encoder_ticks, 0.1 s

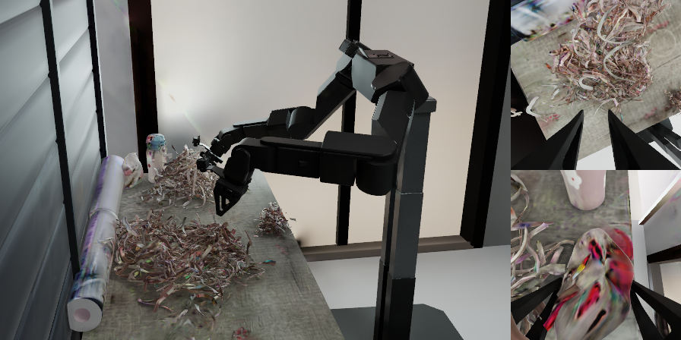R joints -31 34 1 -40 -23 32 37, 540 -492 18, 61 9 -79, 12 -99 -2, 91. L joints 55 -60 -57 87 74 -1 -69, 501 363 227, 34 -16 -93, -39 -92 1, 35. Camera 572 1780 848, -10 -93 -34, -99 11 0
1696,2431,2054,1596,1791,2415,2472,91,2677,1365,1399,3043,2889,2041,1258,35

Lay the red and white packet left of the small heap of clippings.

1713,2452,2014,1488,1744,2402,2562,51,2677,1365,1399,3043,2889,2041,1258,36
